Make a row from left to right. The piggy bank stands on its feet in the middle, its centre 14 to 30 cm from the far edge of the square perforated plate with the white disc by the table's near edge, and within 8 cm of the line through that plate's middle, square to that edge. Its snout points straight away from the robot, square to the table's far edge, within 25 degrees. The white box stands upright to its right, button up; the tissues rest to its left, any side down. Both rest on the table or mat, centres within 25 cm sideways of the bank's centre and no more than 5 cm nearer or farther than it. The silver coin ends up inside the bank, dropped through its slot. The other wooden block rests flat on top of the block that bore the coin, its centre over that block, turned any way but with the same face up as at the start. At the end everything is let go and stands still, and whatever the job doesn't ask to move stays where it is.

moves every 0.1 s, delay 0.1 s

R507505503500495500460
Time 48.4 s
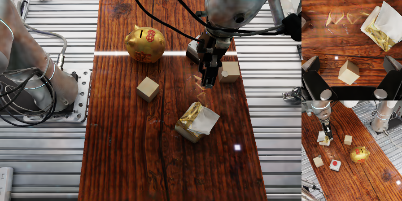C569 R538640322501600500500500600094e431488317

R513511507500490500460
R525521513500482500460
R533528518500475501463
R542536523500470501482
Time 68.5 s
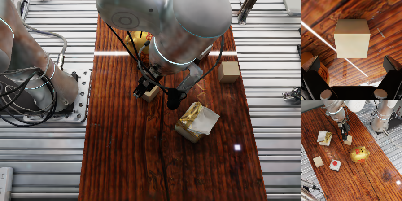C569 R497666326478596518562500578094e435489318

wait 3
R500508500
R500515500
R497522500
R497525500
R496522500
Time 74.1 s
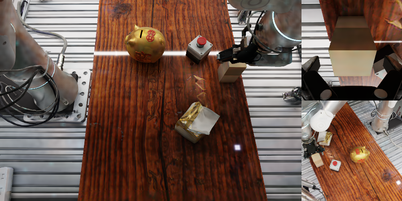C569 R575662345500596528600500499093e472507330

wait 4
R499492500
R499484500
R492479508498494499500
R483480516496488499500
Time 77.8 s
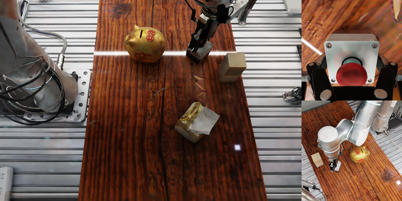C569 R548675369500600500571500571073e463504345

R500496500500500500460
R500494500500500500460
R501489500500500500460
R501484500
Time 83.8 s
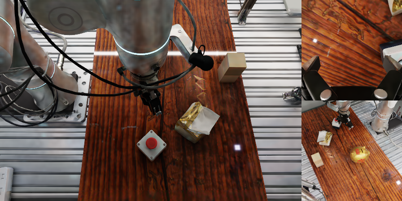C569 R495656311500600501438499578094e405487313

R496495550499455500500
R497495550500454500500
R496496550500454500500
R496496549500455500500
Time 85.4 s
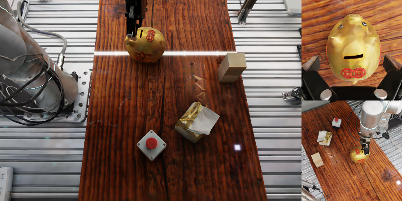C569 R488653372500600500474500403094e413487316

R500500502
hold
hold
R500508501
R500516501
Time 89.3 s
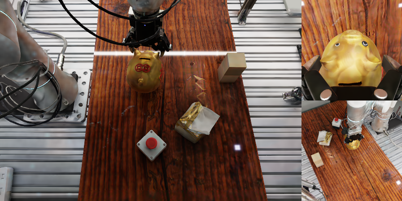C569 R497658348500600500403500523091e415487316

R519500467500546500490
R519500467500546500490
R519499469500547500490
R517500471500546500490
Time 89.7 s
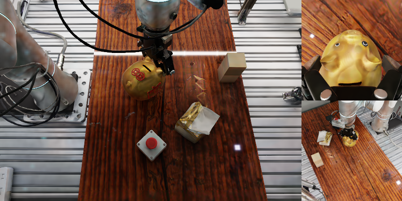C569 R505657334500600500448500585091e418487317

R515501474500544500490
R514502477500544500490
R512507481500525500490
R510512483500506500490
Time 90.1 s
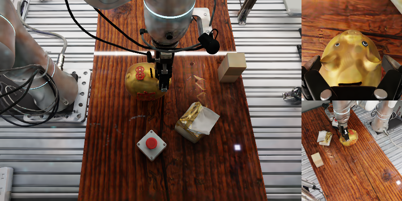C569 R510658327500600500497500600091e422487317

R504514489
R501513495
R500508499e509502496
R498505498e504501494
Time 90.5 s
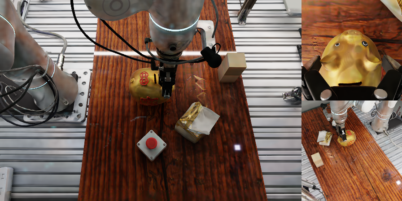C569 R512662323500600500501500600091e427488318

R499501502
R501500504
R501500502
hold
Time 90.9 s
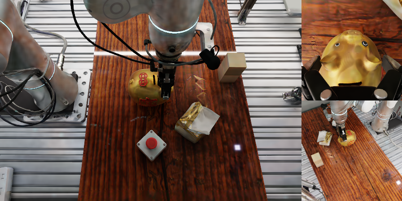C569 R511663323500600500501500600091e428488317

R501500500500499500514
hold
R500494500
R500488500
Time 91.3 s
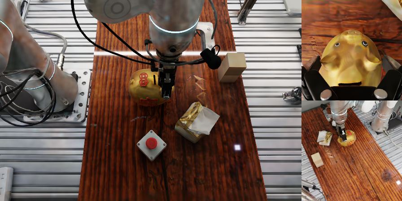C569 R511663323500600500500500600092e428488317

R502489500
R503494501
hold
hold
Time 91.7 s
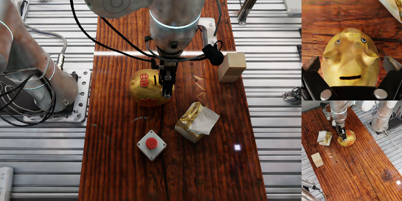C569 R512660323500600500500500600094e425487316

hold
R501493498
R503486496
R517487486500490499500
R527493477501479499500
R535503466500472500500
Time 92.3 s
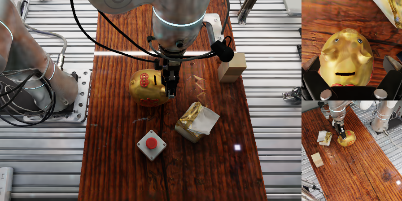C569 R514656320500600500487500599094e424488316

R541509460500467500500
R542514458500467500500
R542516458500469500500
R535517466500475500500
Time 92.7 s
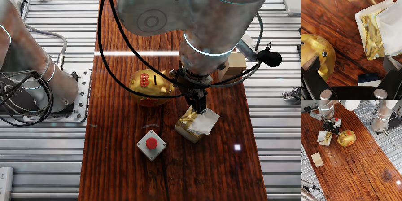C569 R530661304499600500435499576094e440491313

R530518473500481499500
R520514482500487499500
R512511488500492500500
R506505495500496500500
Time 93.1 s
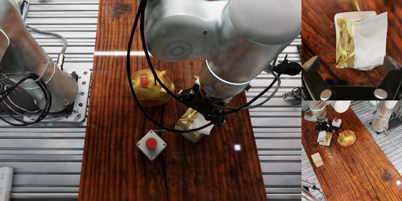C569 R538666296500600500420500561094e450495311

R504502499
hold
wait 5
R500507500
R500514500
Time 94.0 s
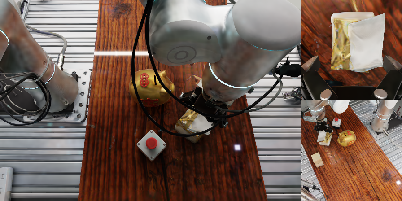C569 R540667296500600500420500560094e452496310

R497522500
R495525499
R494525499
R495523499
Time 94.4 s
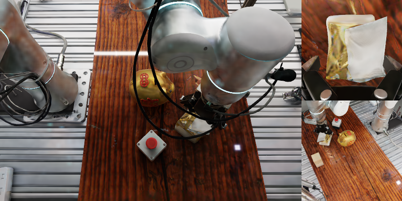C569 R540675296501600500420501560094e458499309

R495519499
R496516499
R496510499500500501495
R497505500500500501495
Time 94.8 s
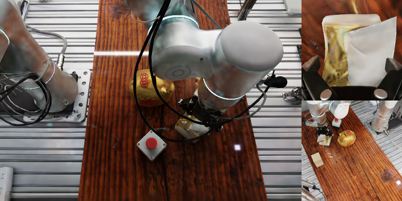C569 R540680296500600500420500560094e462502309

R498501500500500501488
R499500500500500500492
R500499500500500500487
R498499500500500500493
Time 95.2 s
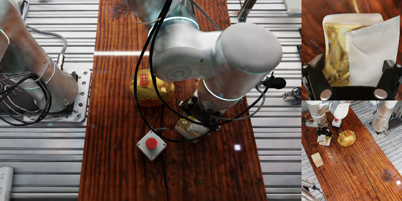C569 R540680296500600500420500560082e463502309

R498499500500500501478
R498499500500500501480
R499497500500500500460
R500495500500500500460
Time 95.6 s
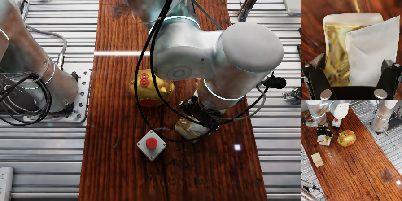C569 R539680296499600500420499560080e462501309

R500489500500500500460
R501484500
R504486500
R504492500
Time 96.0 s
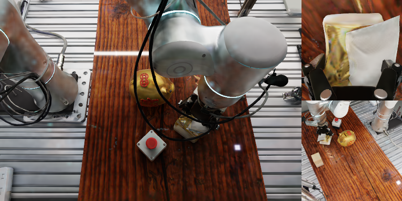C569 R539676296499600500420499559080e460500309

R502498500
hold
hold
R498490504
R496481508
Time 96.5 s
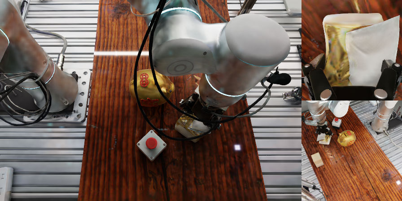C569 R539675296499600500420499560080e458499310

R493465517
R490454524
R488444532
R487440536
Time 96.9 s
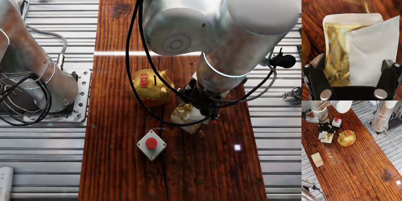C569 R534662302498600500420498561080e445493312

R483445544
R480452550
R473467557
R470478560
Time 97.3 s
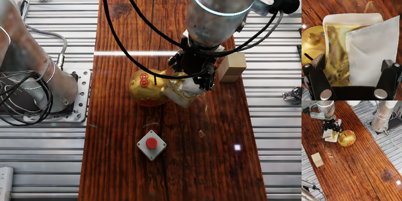C569 R527643319499600500421499561080e425488315

R466491563
R465497563
R463503563
R463505562
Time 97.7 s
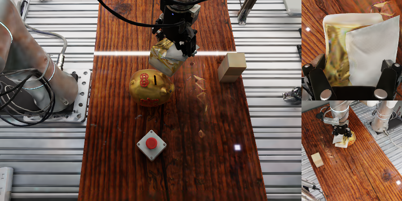C569 R515639342500600500421499562080e413487316

R466519558
R469531554
R474553534499497501490
R480568516499497502490
